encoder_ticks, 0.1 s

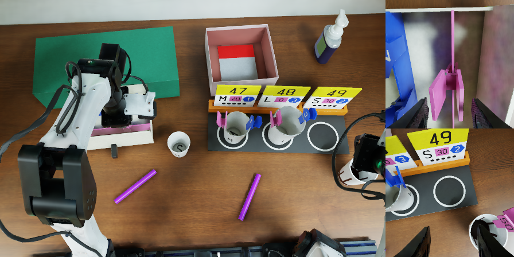R joints -33 54 60 -60 -12 -14, 227 -357 239, 61 -15 -78, -24 -97 -1, 38. L joints -8 110 88 -67 0 80, 362 204 99, 2 0 -100, -100 -7 -2, 36. Camera 26 38 897, 35 -2 -93, -4 -100 1
1673,2661,2732,1368,1914,1885,38,1960,3298,3046,1291,2050,2961,36

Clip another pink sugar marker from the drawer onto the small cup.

1673,2661,2732,1368,1914,1885,38,1959,3342,3059,1289,2053,2960,37
